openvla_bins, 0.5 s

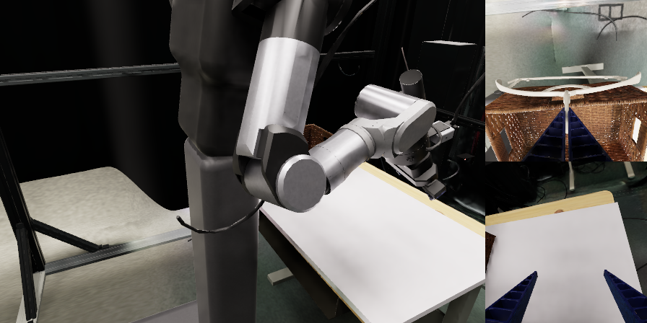R 411 53 774, 55 45 71, 42 59 -69, 94. L 127 -218 1382, -3 86 51, 94 -15 31, 6. Camera 594, 0 -90 -43

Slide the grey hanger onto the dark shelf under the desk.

138 117 128 148 125 167 223 126 81 113 129 128 128 0
